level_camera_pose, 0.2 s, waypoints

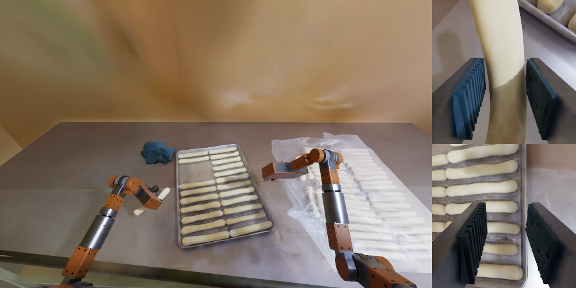R 248 643 545, -28 87 41, 96 22 19, 28. L -296 759 511, 22 91 36, 74 8 -67, 28. Base. Camera 866, 0 63 78, 100 0 0
R562661386472587541596522519028 L426690378522591536574508433028 B500500500

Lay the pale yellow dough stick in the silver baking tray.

R562661386472587541596522519027 L435691385528589536563511423027
